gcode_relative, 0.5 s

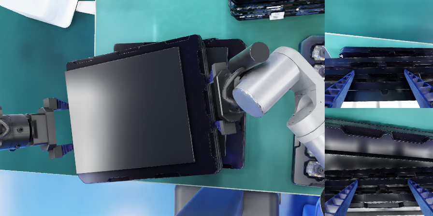R 345 -74 107, -7 42 -90, -99 -15 1, 103. L 275 336 110, 6 -38 -92, 99 15 0, 103. Camera 309 -203 924, 2 31 -95, 1 -95 -31

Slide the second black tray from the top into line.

T1 G91 G1 X2.5 Y-18.3 Z-5.7 A-0.1 B-0.2 C-0.2 S103.4
T2 G91 G1 X-1.4 Y14.2 Z-5.9 A-0.5 B-0.2 C0.0 S103.4
